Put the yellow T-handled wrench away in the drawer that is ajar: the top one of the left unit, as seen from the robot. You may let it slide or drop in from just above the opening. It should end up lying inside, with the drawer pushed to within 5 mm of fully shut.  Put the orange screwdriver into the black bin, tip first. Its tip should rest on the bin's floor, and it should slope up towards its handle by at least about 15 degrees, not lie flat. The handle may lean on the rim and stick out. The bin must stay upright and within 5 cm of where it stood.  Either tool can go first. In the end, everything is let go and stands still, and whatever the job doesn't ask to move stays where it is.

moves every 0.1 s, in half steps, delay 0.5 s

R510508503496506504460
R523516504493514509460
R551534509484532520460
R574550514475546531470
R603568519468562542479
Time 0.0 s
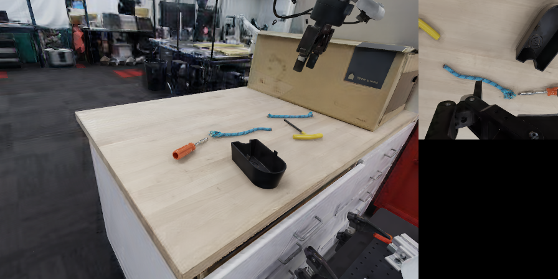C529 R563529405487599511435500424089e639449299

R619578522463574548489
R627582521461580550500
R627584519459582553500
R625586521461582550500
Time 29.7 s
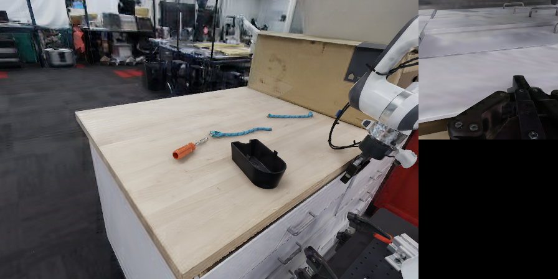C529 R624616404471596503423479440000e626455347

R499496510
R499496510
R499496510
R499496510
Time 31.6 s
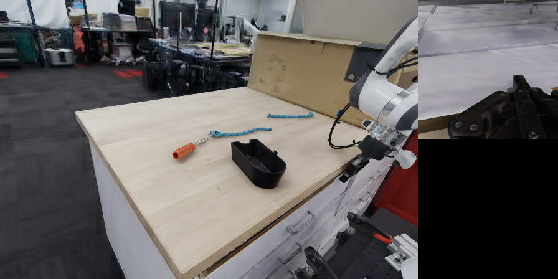C529 R624616405470595505423479440001e626455347

R485368431
R462358444494502499500
R447356451493502495500
R424366464488502483500
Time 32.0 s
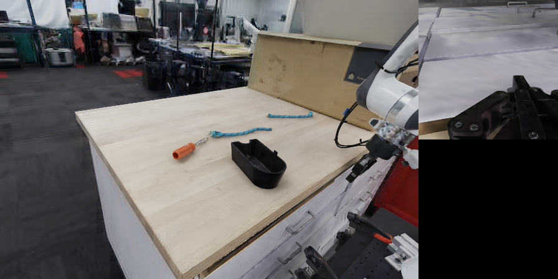C529 R628614403470595506423480440001e627454344

R409380473483502474500
R393406481481508468540
R386426490478514466540
R376456489481526472540
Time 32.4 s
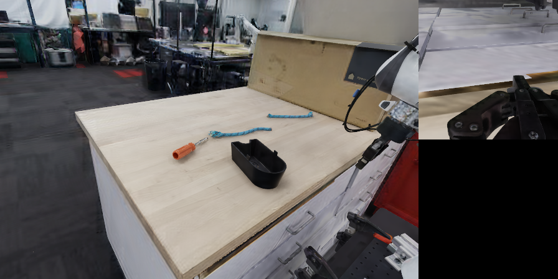C529 R627595400471596505424480438001e629448320

R368480488484536478540
R359500483486544483540
R355512481486550485532
R351518483489552489523
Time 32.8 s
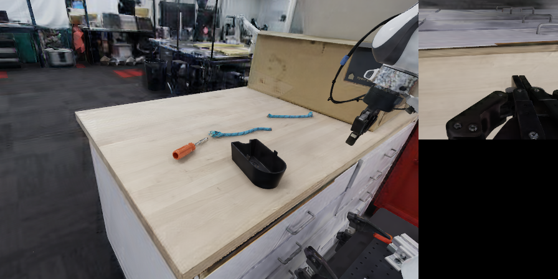C529 R611576401480598501423485438008e625448300

R348520488491554491515
R348520492493556493506
R349522494493556491500
R349522498493556491500
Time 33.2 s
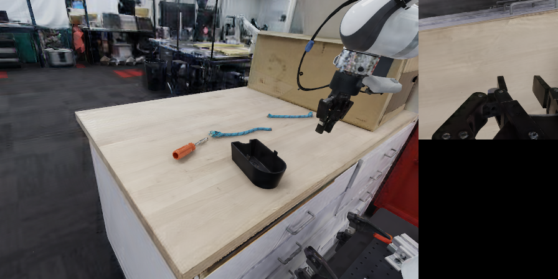C529 R587569402489599499413490452043e620448300

R347522502495556490500
R346524504495556490500
R346526504495556490500
R344528504495556490500
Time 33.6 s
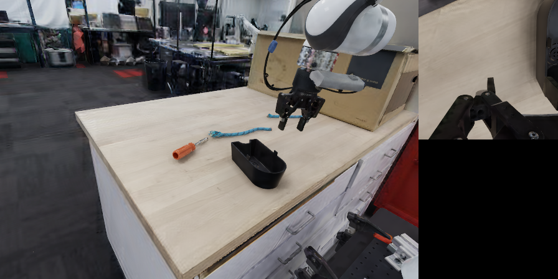C529 R561569400491600499404491475063e616448307

R344530504493556491500
R344530504493556489500
R346532506493556487500
R360534511494552485500
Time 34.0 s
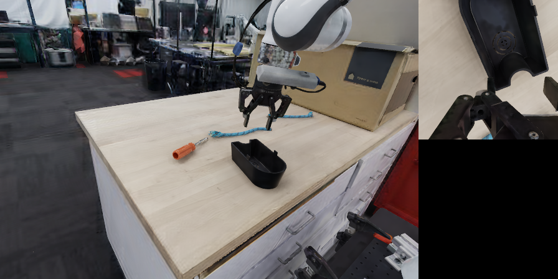C529 R535569399493600501400493501063e612449321

R375534513496548484500
R409534516498538484500
R439532516500528484500
R476528517502518484500
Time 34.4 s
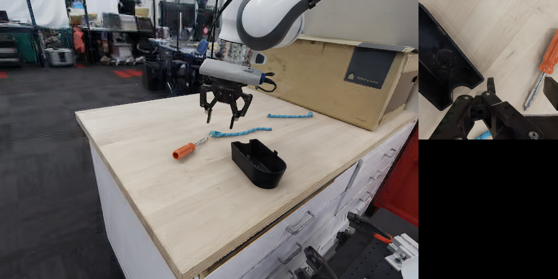C529 R509569398492600501404492527063e606455339

R500524516505512485500
R516520514506508485500
R523518512506506485500
R525518509506506485500
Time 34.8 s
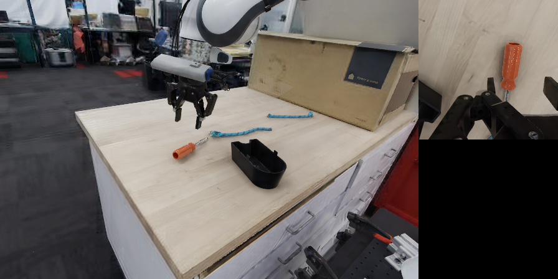C529 R488570397493600498411495546063e595464350

R525518505506506485500
R519516504505504487500
R510512501503502492500
R506506501
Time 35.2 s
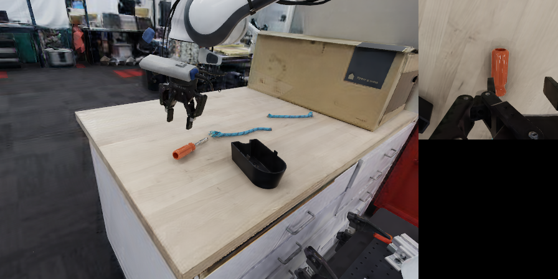C529 R483571398493600497413496550063e591468353

hold
hold
hold
hold
